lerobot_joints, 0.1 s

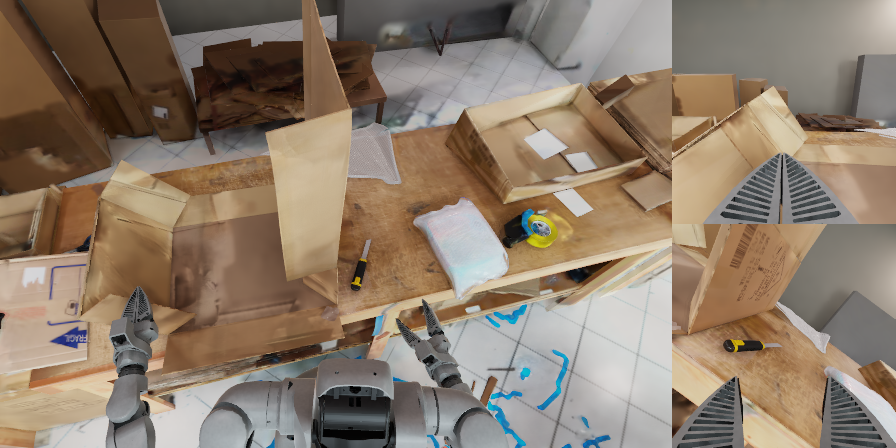R joints -130 -23 18 -148 -15 6 4, 329 -207 144, 90 30 -31, 43 -71 55, 95. L joints 118 6 -64 -143 -57 15 -10, 311 600 278, 93 30 -21, 31 -95 1, 0. Camera -106 42 1309, 55 0 -84, 3 -100 2
{"right_j1.pos": -129.7, "right_j2.pos": -23.2, "right_j3.pos": 18.0, "right_j4.pos": -147.7, "right_j5.pos": -14.6, "right_j6.pos": 6.3, "right_j7.pos": 3.8, "right_grip.pos": 79, "left_j1.pos": 118.5, "left_j2.pos": 5.6, "left_j3.pos": -64.4, "left_j4.pos": -142.5, "left_j5.pos": -56.9, "left_j6.pos": 15.4, "left_j7.pos": -10.5, "left_grip.pos": 0}

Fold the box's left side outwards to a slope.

{"right_j1.pos": -129.8, "right_j2.pos": -23.9, "right_j3.pos": 20.8, "right_j4.pos": -146.3, "right_j5.pos": -14.2, "right_j6.pos": 7.9, "right_j7.pos": 4.5, "right_grip.pos": 80, "left_j1.pos": 118.1, "left_j2.pos": 5.9, "left_j3.pos": -64.6, "left_j4.pos": -141.9, "left_j5.pos": -57.2, "left_j6.pos": 15.8, "left_j7.pos": -9.8, "left_grip.pos": 0}
